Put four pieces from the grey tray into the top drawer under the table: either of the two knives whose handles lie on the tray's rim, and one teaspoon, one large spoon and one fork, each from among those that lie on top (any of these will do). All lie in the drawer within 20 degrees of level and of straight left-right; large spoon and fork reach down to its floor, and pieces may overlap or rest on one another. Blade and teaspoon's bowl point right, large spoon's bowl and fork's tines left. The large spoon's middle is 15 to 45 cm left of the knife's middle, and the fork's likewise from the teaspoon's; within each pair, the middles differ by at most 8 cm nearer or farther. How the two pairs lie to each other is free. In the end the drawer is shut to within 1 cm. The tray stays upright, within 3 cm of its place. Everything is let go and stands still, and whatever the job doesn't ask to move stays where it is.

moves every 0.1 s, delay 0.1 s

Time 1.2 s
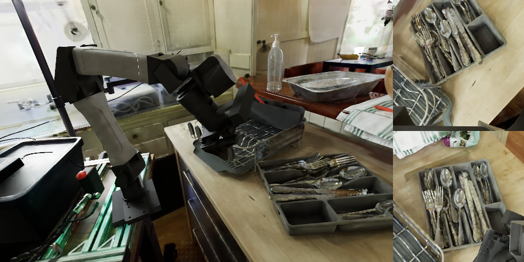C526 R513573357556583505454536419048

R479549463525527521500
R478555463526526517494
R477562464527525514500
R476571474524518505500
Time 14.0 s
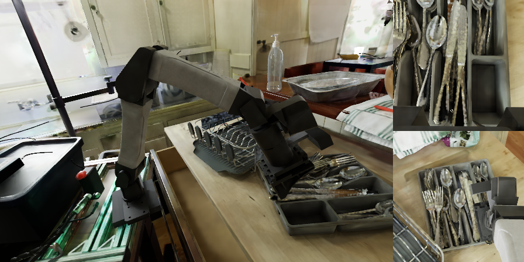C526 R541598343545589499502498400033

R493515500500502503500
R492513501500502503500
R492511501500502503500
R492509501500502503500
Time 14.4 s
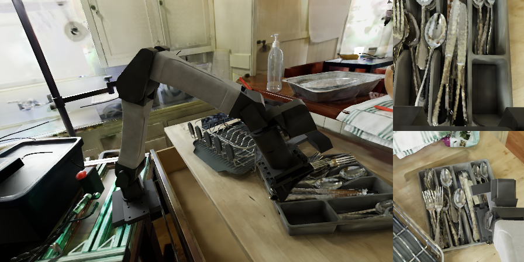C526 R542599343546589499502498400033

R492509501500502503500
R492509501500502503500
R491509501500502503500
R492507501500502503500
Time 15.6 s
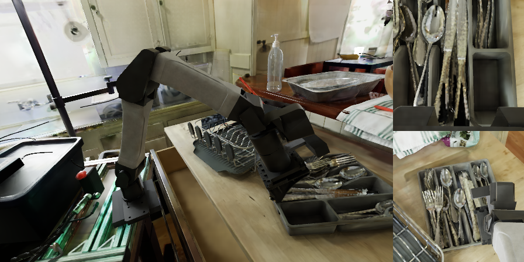C526 R540602343544590498500498400021

R499500499500500501480
R498492500
R497484500
R495469500
R495455501
R497451501
R500450501499500496490
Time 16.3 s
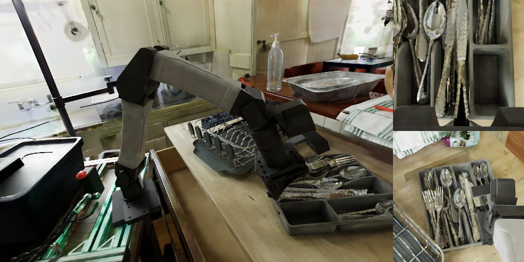C526 R538598344539592499500499400021

R501459501499500495490
R501468501499500495490
R502475500499499495490
R504477500499499494490
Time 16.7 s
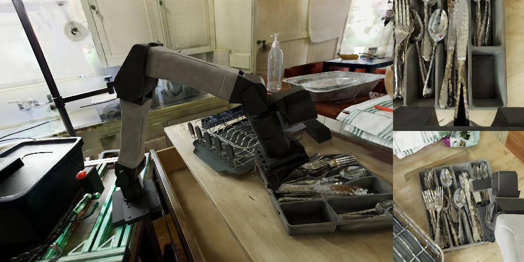C526 R537592344538592499499499400021

R506477500499499493490
R508476499499499493490
R508478499499499493490
R507483499499499494490
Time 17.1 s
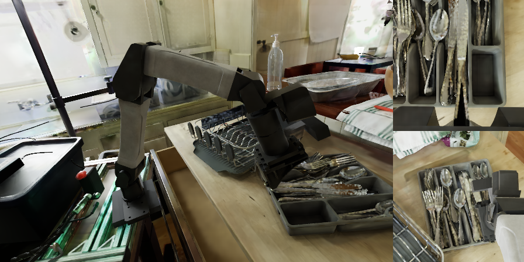C526 R537588344540591498499499400021

R503492500500500497490
hold
R502504501
R502504501
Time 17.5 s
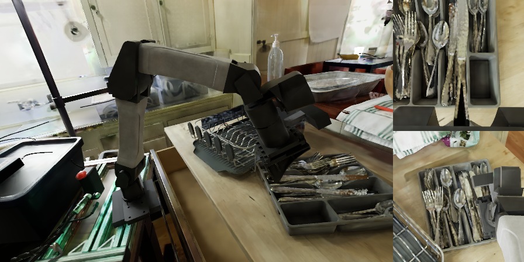C526 R538585344543590498500498400021

R502504500
R501504500
R501504500
R501503500
R501503500
R501503500
R501503500
R491501497500509500490
R481499494500519501490
R461496493500532501490
R444489492500541500490
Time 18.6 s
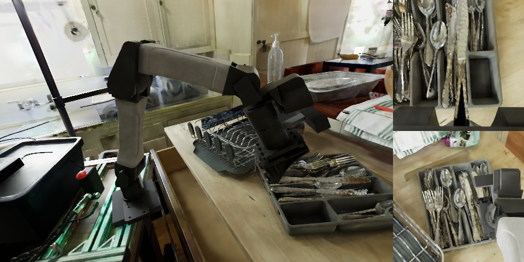C526 R536587344542591496491500400021

R436485496500545498490
R437486499501547496490
R438497505502548497490
R438507510504549499490
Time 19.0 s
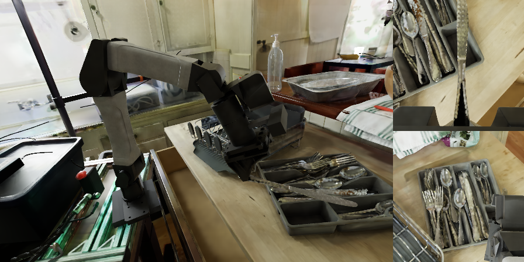C526 R519584346539590481454502411021

R438513516505548500490
R439515522506547500490
R445520525508543497490
R450526525509539495490
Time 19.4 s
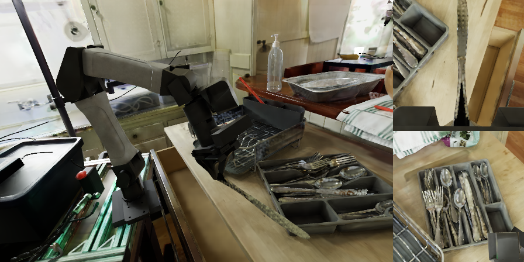C526 R501587354531591472418510443021

R464537520511527493490
R479544515512516491490
R496546508511506489490
R509543505510500486490
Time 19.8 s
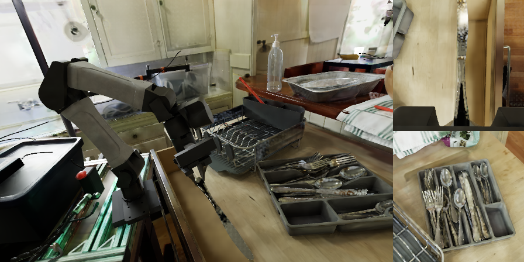C526 R491599360529592475410518461021

R516539502509497484490
R519537501508495482490
R513540501508495486490
R507542501507495489490
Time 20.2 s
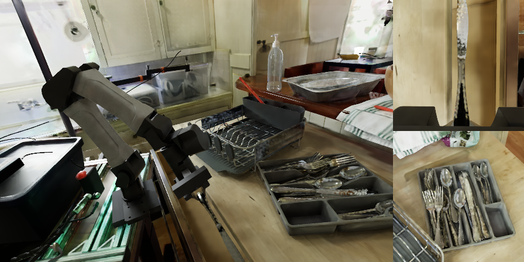C526 R491616361539591486412532465021

R499534501506497495490
R492526501504499499490
R497511500
R499505499
